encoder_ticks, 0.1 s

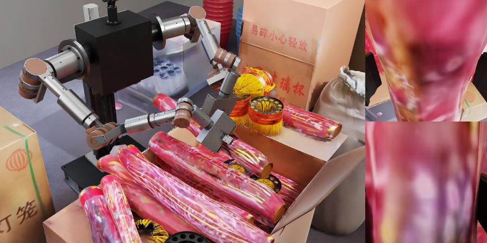R joints -31 94 70 -58 35 75 42, 630 55 962, 36 57 -74, 0 -79 -61, 62. L joints -151 -97 124 -73 -52 114 -65, 494 69 981, -16 -29 -94, -1 -96 29, 72. Camera 1494 -998 1998, -61 56 -56, 67 74 0
1699,3119,2846,1387,2441,2904,2529,62,333,939,3457,1212,1451,3346,1305,72

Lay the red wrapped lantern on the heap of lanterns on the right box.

1701,3119,2849,1385,2442,2904,2534,22,312,943,3445,1199,1432,3375,1285,72
